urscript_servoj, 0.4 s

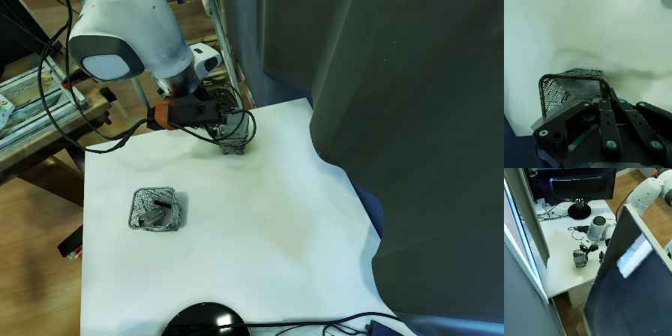R joints 37 32 6 -117 -10 161 -85, 470 446 125, 15 15 -98, -67 -71 -21, 5. Camera 801 272 628, -32 31 -89, 69 73 1
servoj([0.6379, 0.5618, 0.1082, -2.0374, -0.1702, 2.8161, -1.4871])
rq_move(240)

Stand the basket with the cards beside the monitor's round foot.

servoj([0.6161, 0.5209, 0.1294, -2.0681, -0.1610, 2.8027, -1.4960])
rq_move(254)
